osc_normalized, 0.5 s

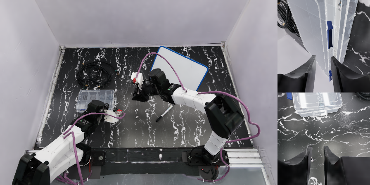R 292 59 121, 16 87 -46, 98 -19 -1, 19. L 247 275 72, 72 0 -69, -69 6 -72, 26. Camera -182 29 957, 51 0 -86, 0 -100 -1

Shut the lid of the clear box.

[0.106, 0.261, -0.019, -0.069, 0.026, 0.121, 0.76, -0.067, -0.001, -0.070, -0.003, -0.009, 0.001, 0.40]
